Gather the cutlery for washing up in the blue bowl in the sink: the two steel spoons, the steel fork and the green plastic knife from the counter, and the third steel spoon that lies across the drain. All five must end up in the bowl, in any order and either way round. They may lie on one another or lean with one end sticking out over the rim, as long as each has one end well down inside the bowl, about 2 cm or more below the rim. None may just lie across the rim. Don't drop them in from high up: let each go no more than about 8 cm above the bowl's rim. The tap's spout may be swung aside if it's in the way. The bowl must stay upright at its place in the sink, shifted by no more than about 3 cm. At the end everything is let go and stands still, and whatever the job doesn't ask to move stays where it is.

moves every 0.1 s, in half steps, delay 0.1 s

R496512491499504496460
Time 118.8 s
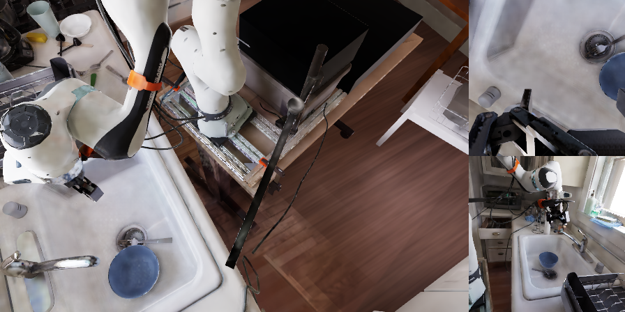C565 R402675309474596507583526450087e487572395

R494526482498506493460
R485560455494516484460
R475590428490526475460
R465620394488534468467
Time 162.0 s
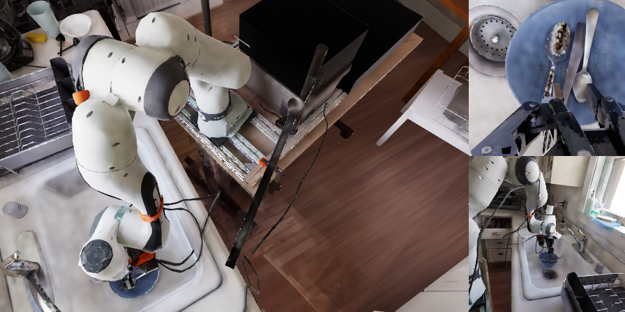C565 R415751267488599499546505411031e455602340

R509398682506538477507
R511408691504538476500
R513414689502540478500
R516420688498540477500
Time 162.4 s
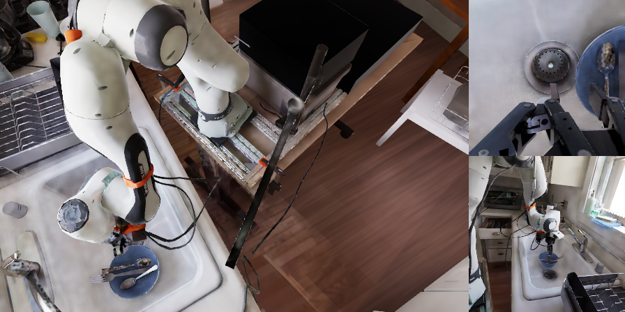C565 R414738293499600506527506404038e457588357

R517420684495542478500
R515422682493542480500
R512422681490544483500
R506424679489546485500
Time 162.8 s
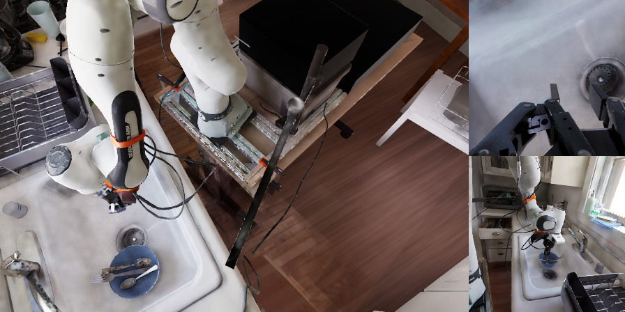C565 R416728322512599506505505400038e464578375

R502426678487548486500
R498428675485550488500
R493432674482552489500
R485440672479556493500
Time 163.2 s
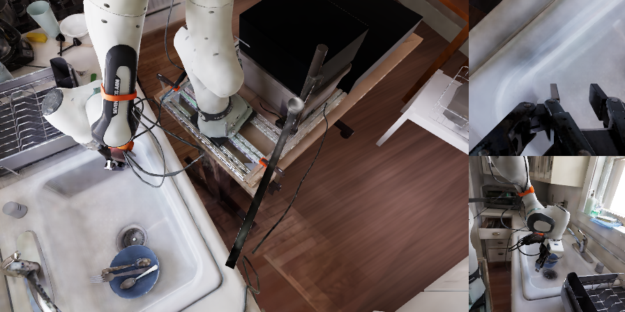C565 R416719351522598500480505402038e476573392

R479446672479558495500
R466454673480562497500
R457462677484562500500
R442472679485566502500
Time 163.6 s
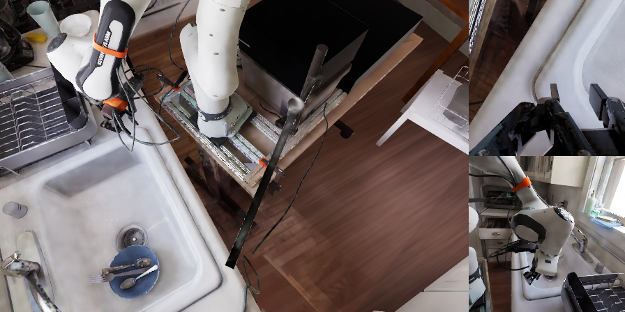C565 R414713378525596485450499413038e488573403

R433478681487568503500
R414486682491570504500
R399490685493570502500
R379502682496570501500
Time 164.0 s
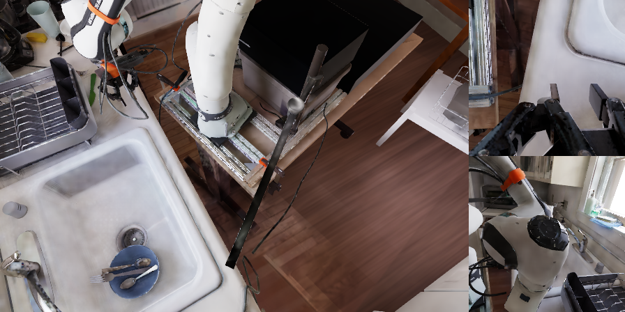C565 R410710400517595472426494433038e491573406

R363512680498570500500
R341522670505568497500
R324530661510564494500
R317540635515556489500
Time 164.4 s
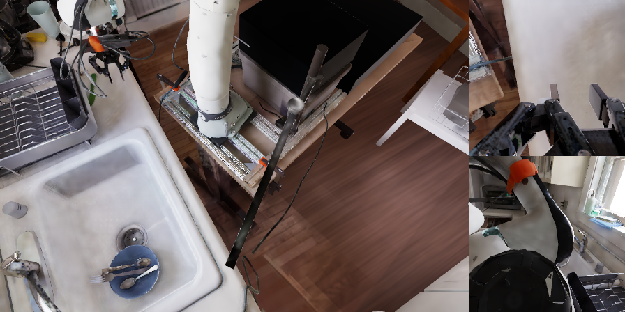C565 R393709425501593464405490470038e476574406

R316548614516550486500
R337556582516538486500
R353560557514528487500
R390556536511518488500
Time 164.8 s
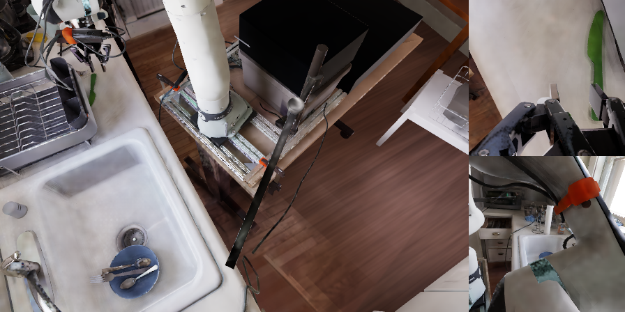C565 R372713438498595469400496492038e453579403

R417548524508512492500
R441532522507508498500
R456518520504506501500
R462506519503506503500
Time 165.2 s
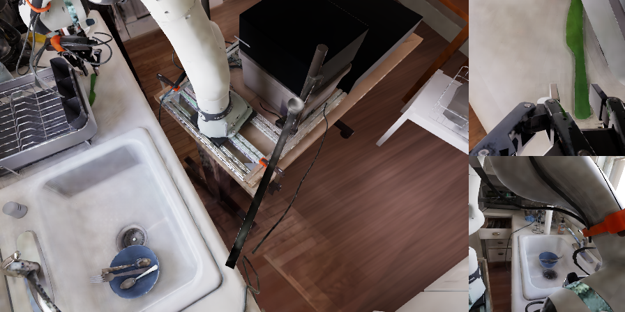C565 R364719439502596473400501497038e441585401

R464502518503506505500
R466502518503506505500
R469502517503504505500
R473504518
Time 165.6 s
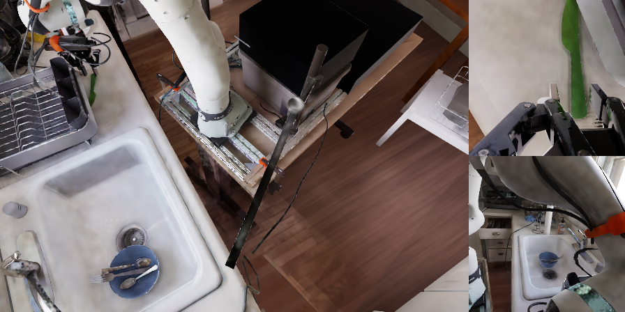C565 R363719439501596473400501498038e440585401

R481508516
R490508514
R498506510
R500502506
